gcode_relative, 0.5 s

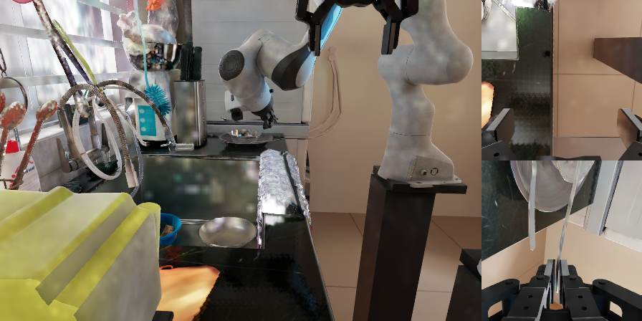R 406 -308 128, -32 -80 -51, 11 -56 82, 5. L 319 254 312, -2 -1 -100, -100 -2 2, 85. Camera 432 704 296, 7 -95 -29, -100 -7 0

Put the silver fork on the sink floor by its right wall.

T1 G91 G1 X0.4 Y0.0 Z0.1 A0.0 B0.0 C0.0 S0.0
